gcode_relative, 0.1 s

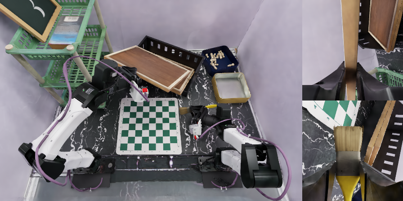R 258 -191 73, 46 79 -41, 39 24 89, 37. L 309 88 346, 60 -67 -44, -38 24 -89, 14. Camera -183 15 948, 50 1 -86, -1 -100 -2

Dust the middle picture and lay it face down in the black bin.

T1 G91 G1 X0.0 Y0.0 Z0.0 A0.0 B0.0 C0.0 S0.0
T2 G91 G1 X0.4 Y0.0 Z-6.6 A-0.3 B-0.4 C0.1 S0.0
